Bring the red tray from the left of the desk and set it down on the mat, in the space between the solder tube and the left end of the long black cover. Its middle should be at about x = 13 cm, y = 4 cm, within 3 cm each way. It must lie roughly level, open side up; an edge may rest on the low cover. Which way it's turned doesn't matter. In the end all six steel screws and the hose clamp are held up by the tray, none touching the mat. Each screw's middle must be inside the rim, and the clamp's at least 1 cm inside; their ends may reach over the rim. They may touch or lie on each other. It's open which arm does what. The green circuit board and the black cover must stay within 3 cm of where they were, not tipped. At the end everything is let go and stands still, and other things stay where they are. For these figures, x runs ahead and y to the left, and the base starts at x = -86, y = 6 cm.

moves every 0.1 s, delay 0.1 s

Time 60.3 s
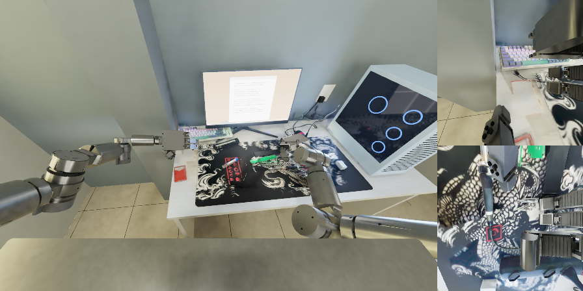C546 R606663386511597478453486413061e581610277 L455651388478590538582496557093e405582306 E500547

R500502496
R501502497
R500501497
R500502496499500500500
R500502497
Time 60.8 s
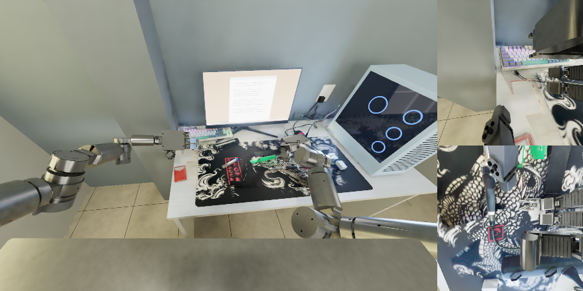C546 R606662385511597479453486413061e581611276 L455651388478590538582496557093e405582306 E500547

R500501499
hold
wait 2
R500500500
hold
R500500500
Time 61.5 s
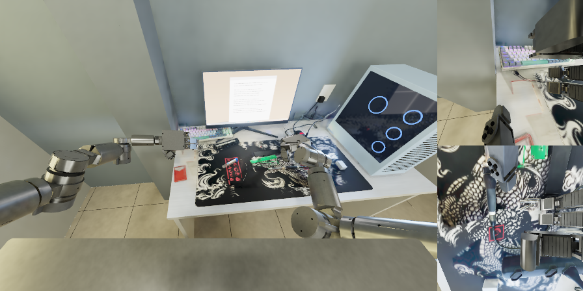C546 R606662385511597478453486413061e581611276 L455651388478590538582496557093e405582306 E500547

hold
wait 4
R500501498
R500501497
R500501496
R500500497
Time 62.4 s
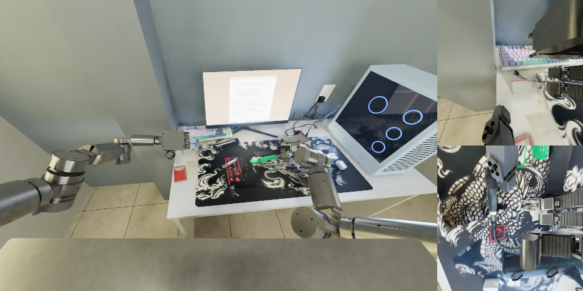C546 R606662384511597478453485413061e581611276 L455651388478590538582496557093e405582306 E500547

R500500497
R500501497
R500501498
R500501498
R500501497
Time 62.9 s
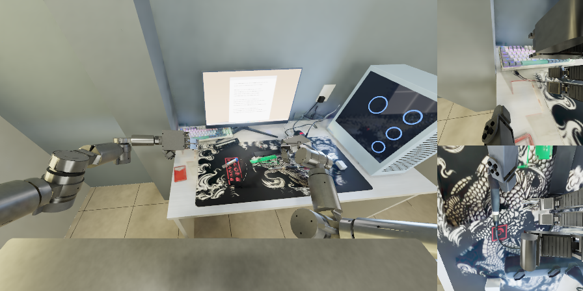C546 R607662383511597478453485413061e580612275 L455651388478590538582496557093e405582306 E500547

R500500497e503505495
R500500497e503505495
R500501497
R500501497
R500501497
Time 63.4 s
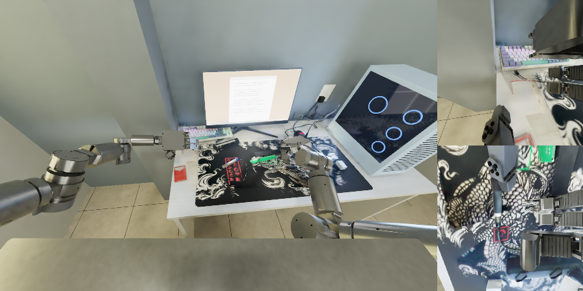C546 R606662382511597477453485413061e581613273 L455651388478590538582496557093e405582306 E500547

R500501498
hold
hold
hold
R500500500
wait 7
R500497501
R499494503
R499495503
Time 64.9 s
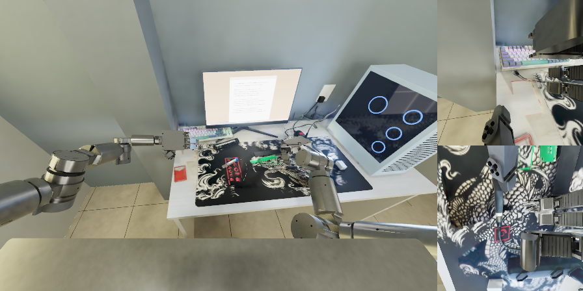C546 R606662381511597477453485413061e581613273 L455651388478590538582496557093e405582306 E500547

R498498501
R498499501
R497499501
R498498500
R498499500
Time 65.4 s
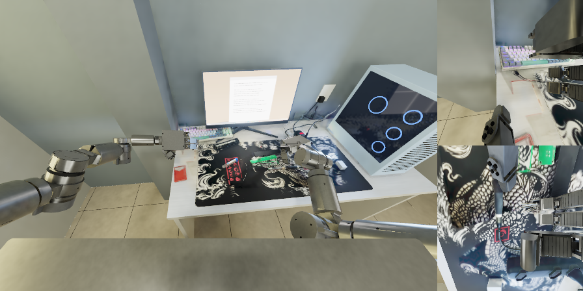C546 R605662382511596476453484413061e580612274 L455651388478590538582496557093e405582306 E500547

R498499501
hold
hold
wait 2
R500499499500499500500
R500498499499498501500
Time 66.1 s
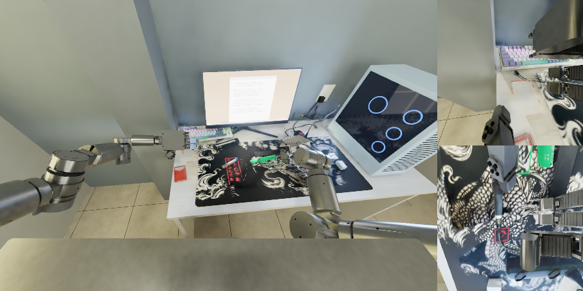C546 R604661382511596476453484413061e580612274 L455651388478590538582496557093e405582306 E500547

R501498500498498501500
R501498500499498501500
R501499499498495501500
R501500498496492502500
R503500498496492503500
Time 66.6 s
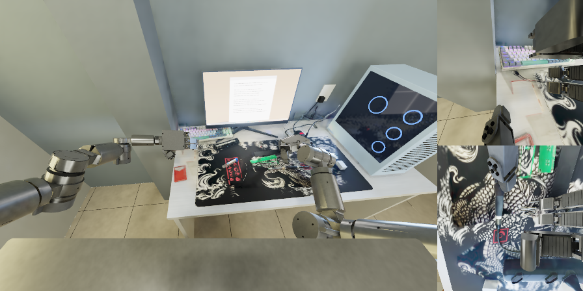C546 R604661381510596473460479411061e583613275 L455651388478590538582496557093e405582306 E500547

R502500499498496502500
R501501499
R499502500
hold
R500501500
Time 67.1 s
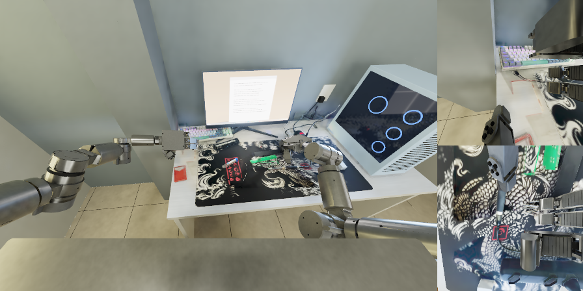C546 R605661381510595471464477410061e589613276 L455651388478590538582496557093e405582306 E500547

R500502499
R500502499
R500502500
hold
R499502500
R499502500
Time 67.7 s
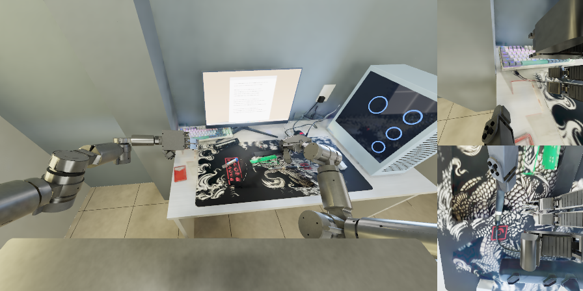C546 R605661382510596472464477410060e589613277 L455651388478590538582496557093e405582306 E500547

R500502500
R500500500
R500500500
hold
hold
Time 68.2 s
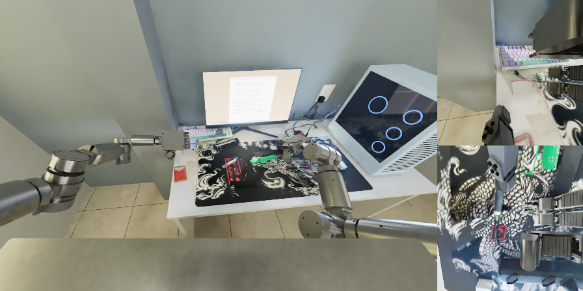C546 R605661382510596472464478409060e589614276 L455651388478590538582496557093e405582306 E500547

R500500498
R501501495
R501501495
R501501496
R501501496
R501501496
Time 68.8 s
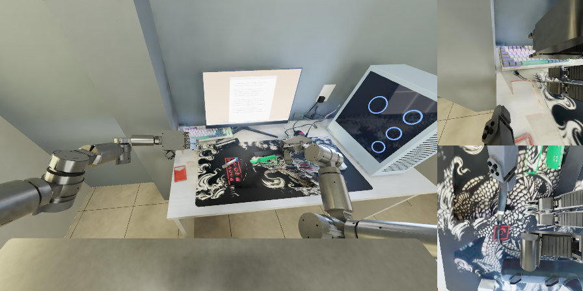C546 R606661380510596472464478409060e589614275 L455651388478590538582496557093e405582306 E500547

R501501497
R501501497
R501500497
R501500498
R501501498
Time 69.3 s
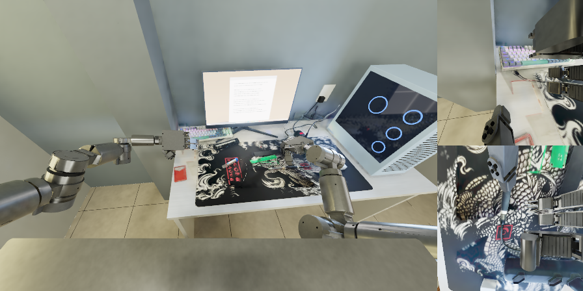C546 R607661378510596472464478409060e589615274 L455651388478590538582496557093e405582306 E500547

R501501498
R500501498
R500500498
R501500497
R501501497
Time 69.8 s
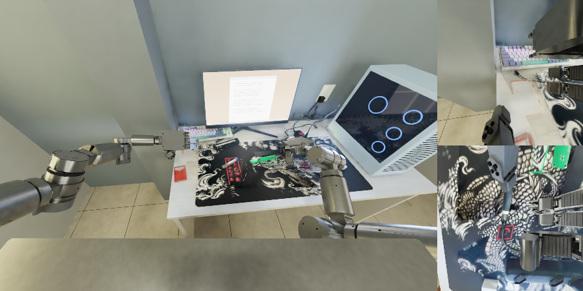C546 R607661377510596472464478409060e589616273 L455651388478590538582496557093e405582306 E500547

R501501497
R501500498
R501501498
hold
hold
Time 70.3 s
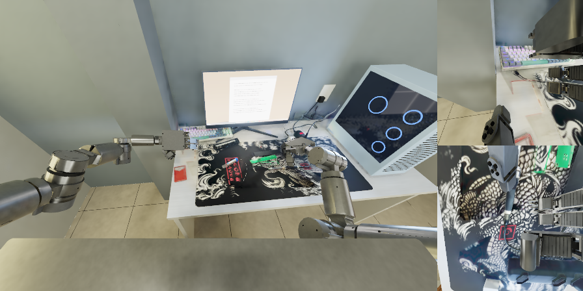C546 R607661376510596472464478409060e589616272 L455651388478590538582496557093e405582306 E500547

hold
hold
hold
R500500500
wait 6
R500494501
R501488502
R505491503501497500500
R509496504501494499500
R510499504501493499500
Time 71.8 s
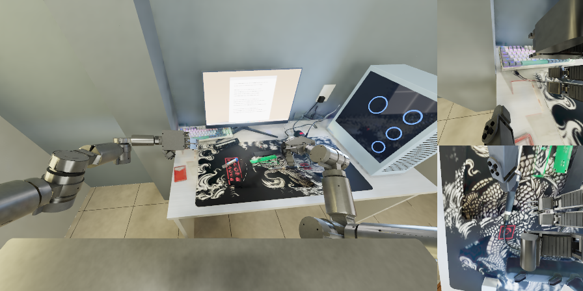C546 R607660376511595472467477408060e590616273 L455651388478590538582496557093e405582306 E500547

R509499503501494499500
R508499502500495500500
R508500502500496500500
R507500503501496499500
R506499503501496499500
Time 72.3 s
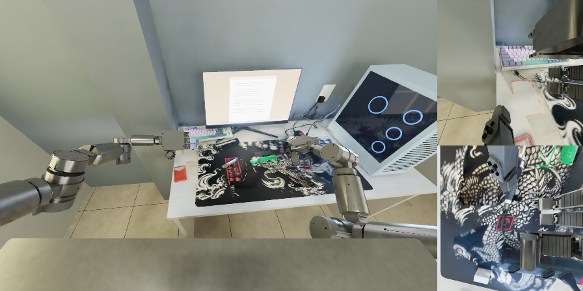C546 R612659378515596474476478405060e600617275 L455651388478590538582496557093e405582306 E500547

R505499502501497500500
R505500502500497500500
R504500502500497500500
R503499501
R503500501
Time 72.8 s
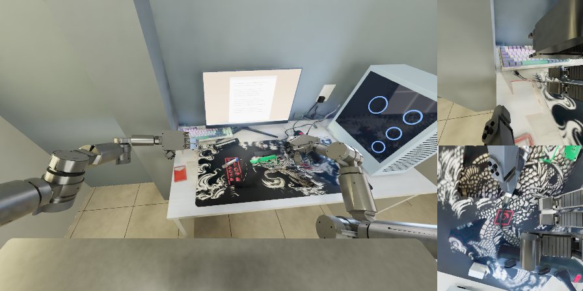C546 R614659378517596476482479404060e606616275 L455651388478590538582496557093e405582306 E500547

R503501501500499500500
R503501501
R503500501501499500500
R502500501
R502501501500499500500
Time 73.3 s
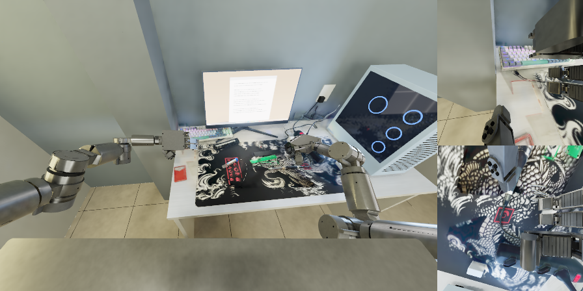C546 R616659379517596477483479404060e608616276 L455651388478590538582496557093e405582306 E500547

R503500501
R503501500500499500500
R502500501
R502500501500499500500
R503500501
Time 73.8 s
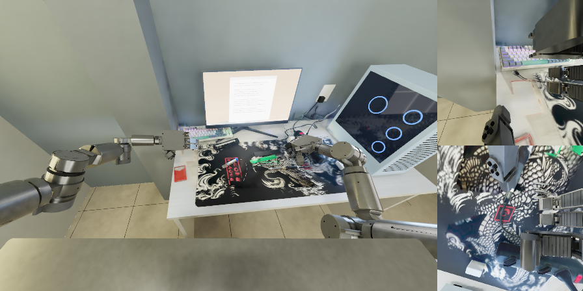C546 R617660379518596477485479403060e610616276 L455651388478590538582496557093e405582306 E500547

R503501501501499499500
R502501501
hold
hold
hold
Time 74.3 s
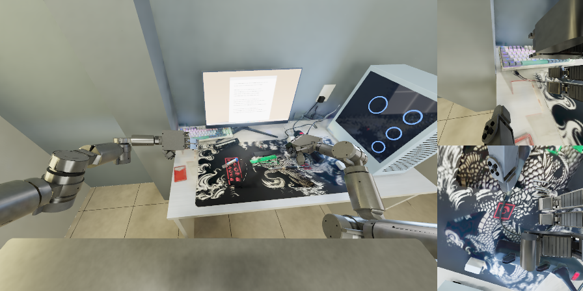C546 R618660379519596478486480403060e611616276 L455651388478590538582496557093e405582306 E500547

hold
R500501501
R500502501
R501502500
R501503500
R501503500
R500503501
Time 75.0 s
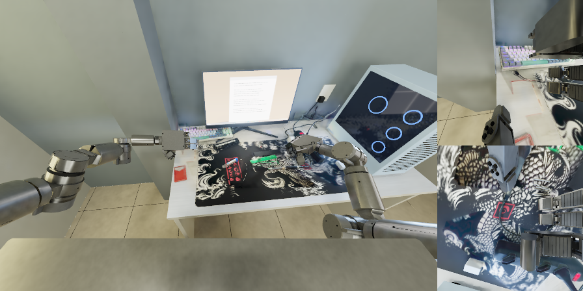C546 R618661380519596478486480403060e611616276 L455651388478590538582496557093e405582306 E500547

R500502501
R500502500
R500503500
R500503500
R500502500
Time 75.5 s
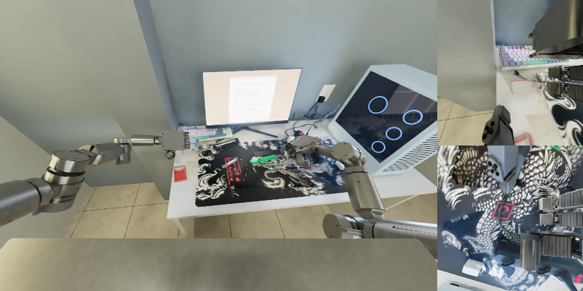C546 R618662380519596478486480403060e611616276 L455651388478590538582496557093e405582306 E500547

R500502500
R500503500
R501503500
R500503500
R500503500
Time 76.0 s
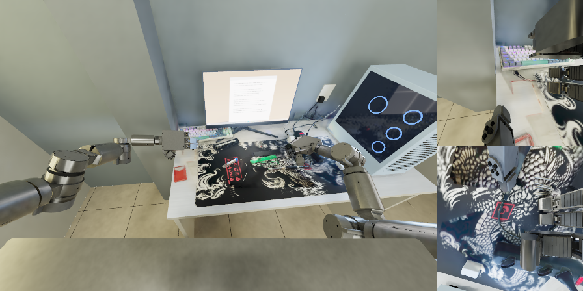C546 R618663380519596478486481403060e611616276 L455651388478590538582496557093e405582306 E500547

R500500500
R500500500
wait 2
R495501498500499501500
R492503495499498501500
R492505494499497501500
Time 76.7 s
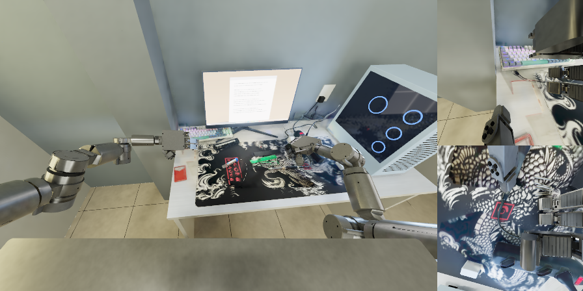C546 R618663380520596479487481403059e611616275 L455651388478590538582496557093e405582306 E500547

R493503495
R493502495
R492503494
R494503495499499501500
R494502495
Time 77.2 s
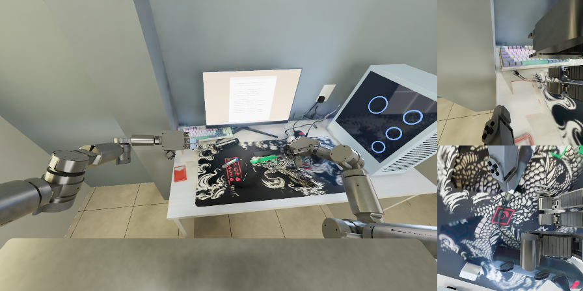C546 R615663378520596480489482402059e610617274 L455651388478590538582496557093e405582306 E500547

R494501495
R494502496
R495502496
R496501496499501501500
R496501497
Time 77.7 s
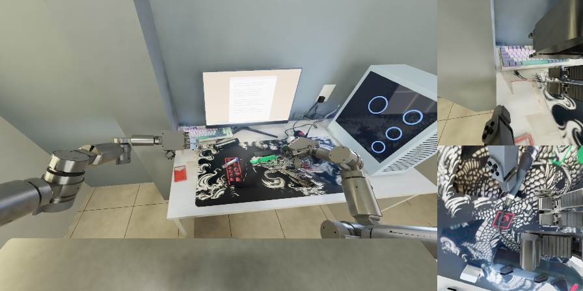C546 R613663376519596479489481402059e609618273 L455651388478590538582496557093e405582306 E500547

R496501497
R496501497
R497501497
R497502498
R497502498
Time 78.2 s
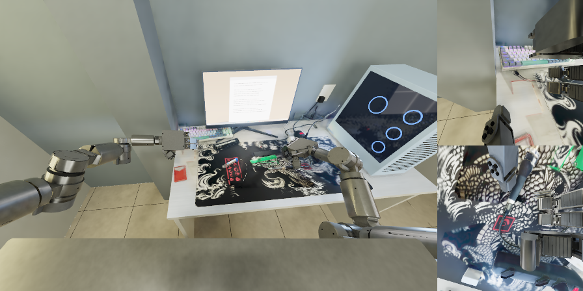C546 R611663375519596479489480403059e607619272 L455651388478590538582496557094e405582306 E500547

R497501498
R497502497499501501500
R497501497
R497501497
R497502498
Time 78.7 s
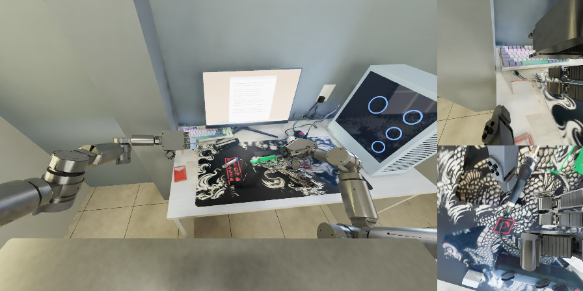C546 R610663374518596478488480403058e606619271 L455651388478590538582496557094e405582306 E500547

R497501498
R498501498
R498502498
R498501498
R499501499
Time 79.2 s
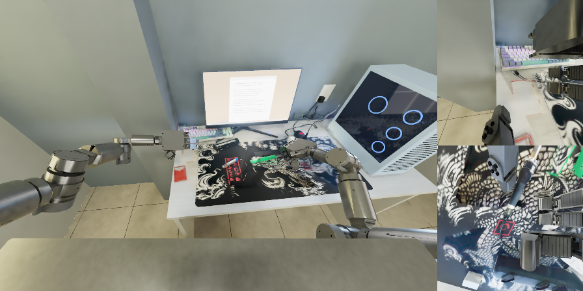C546 R609663374518596478488480403058e604619270 L455651388478590538582496557094e405582306 E500547

hold
hold
R500500500
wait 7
R497501497500503500500
R494501495499506501500
R492501494499507501500
R491500494500506501500
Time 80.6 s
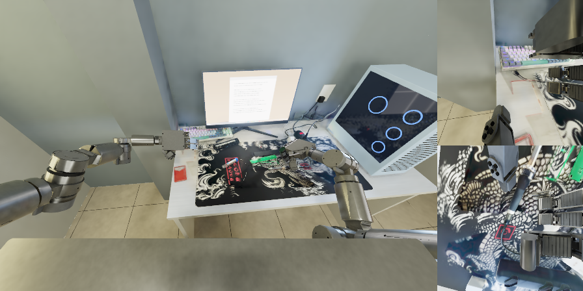C546 R607663373515596476484479404058e600620269 L455651388478590538582496557094e405582306 E500547

R491501494500506501500
R491501494499507501500
R490501495499507501500
R490501495500507500500
R490501495500507501500
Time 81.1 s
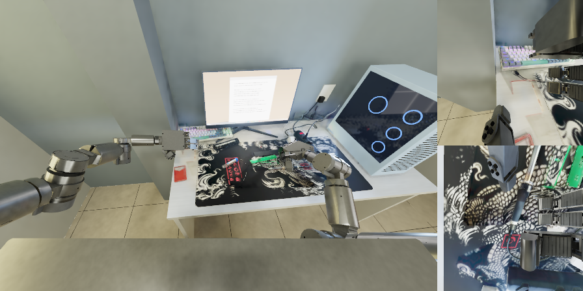C546 R602663370511596475471479407058e587619266 L455651388478590538582496557094e405582306 E500547

R490501495499507501500
R490501495499506501500
R490500496500506501500e484497493
R493500497500504501500
R494501497500502500500
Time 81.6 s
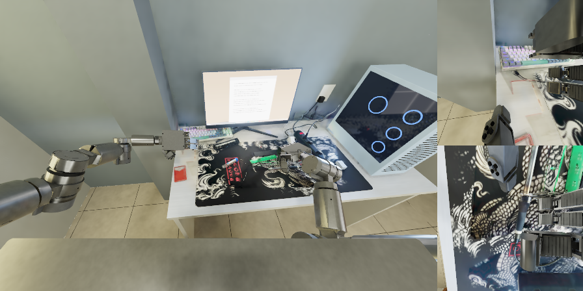C546 R598663368507596473461478411059e577617263 L455651388478590538582496557094e405582306 E500547

R493501497500502500500
R492501497499502500500
R493501497499502501500e501504495
R494501498e506507493
R496502497
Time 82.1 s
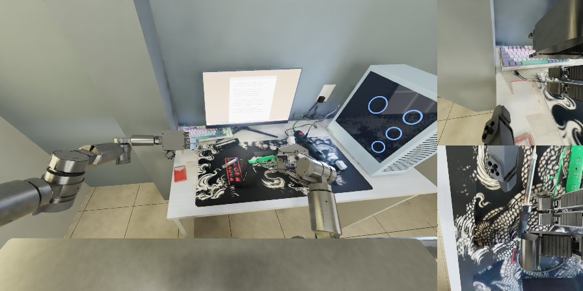C546 R595662367505596473459477412058e574617261 L455651388478590538582496557094e405582306 E500547

R490505494e503506491
R493502497e506507493
R498503497
R497501498
R497500499
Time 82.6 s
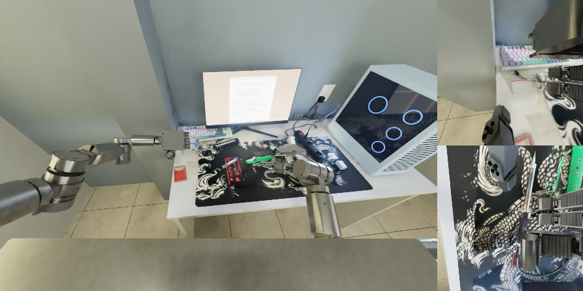C546 R591663366504596473459477412058e574618260 L455651388478590538582496557094e405582306 E500547

R497500499
R498501499
R498501499
R497501499500499500500
R497501499e503503497
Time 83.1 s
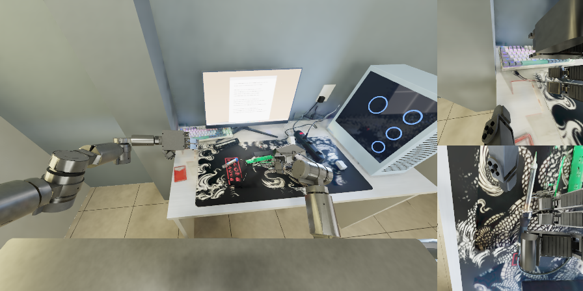C546 R591662365506596473459478412059e573617259 L455651388478590538582496557094e405582306 E500547

R497501499
R498501498
R497501498
R497501499
R497500499
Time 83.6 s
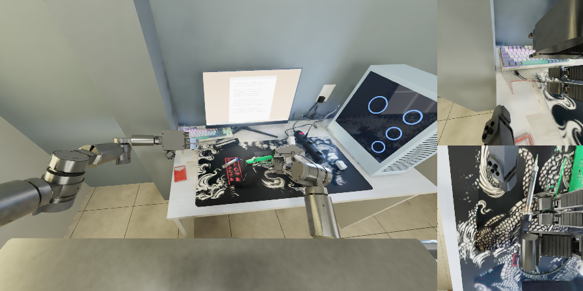C546 R590663365507596473459478411059e573618259 L455651388478590538582496557094e405582306 E500547

R497501499
R497501499
hold
Re504503499
Re505503499
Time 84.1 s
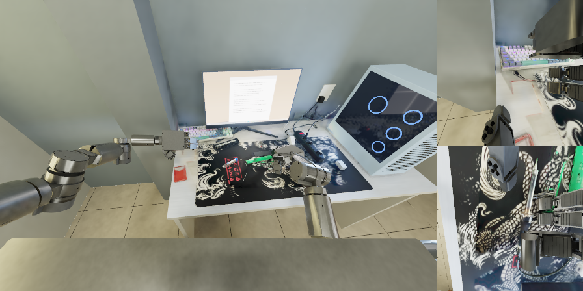C546 R589663365506596473459477412058e573618258 L455651388478590538582496557094e405582306 E500547

R500502499
R500500500
R500500500
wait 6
R503498500
R507495501500499500500
R506495498
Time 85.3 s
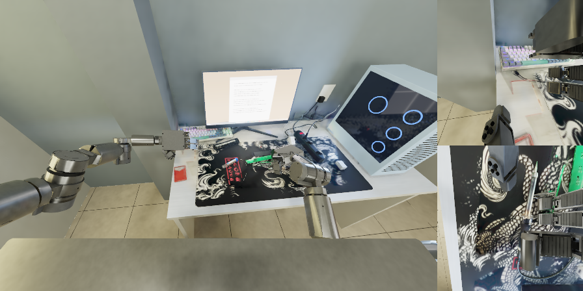C546 R588662364505596472460476411059e574618258 L455651388478590538582496557094e405582306 E500547

R506495496500498500500
R503497497
hold
hold
hold
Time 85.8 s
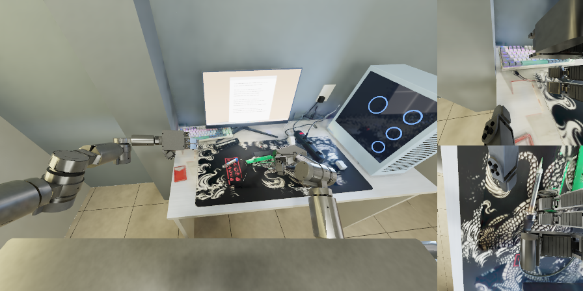C546 R590662363505596471462475411059e576619258 L455651388478590538582496557094e405582306 E500547

R500501501
R501502501
R501502501
R500502501
R500502501
R500502500
R500503500
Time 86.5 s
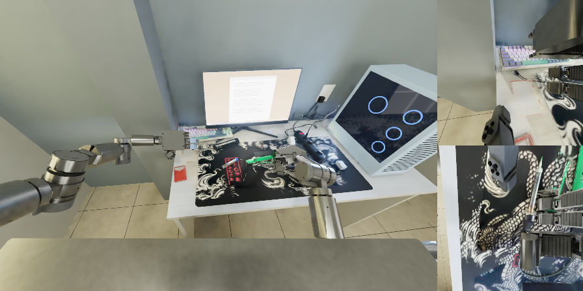C546 R591662363506596472462476411059e577620258 L455651388478590538582496557094e405582306 E500547

R500503500
R500503500
R500502500
R500502500
R500503500
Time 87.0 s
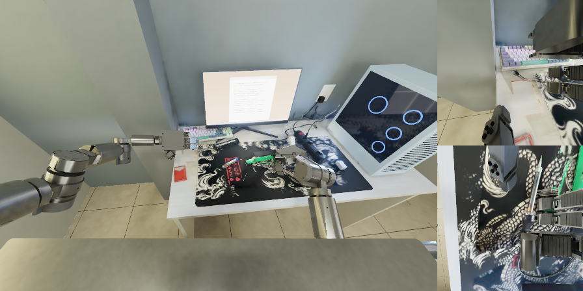C546 R590663364505596472462476411058e577620258 L455651388478590538582496557094e405582306 E500547

R500503500
R500500500
hold
R500500500
R499500501
